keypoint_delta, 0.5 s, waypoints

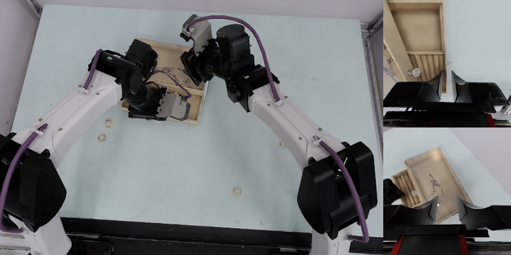R -3 629 367, -66 49 57, 63 -3 77, 50. L -116 687 240, 34 94 -6, -21 1 -98, 22. Camera 753, 0 96 28, 100 0 0

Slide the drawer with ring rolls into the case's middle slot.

R503519494508514493503518486 L499473499501499473509498528
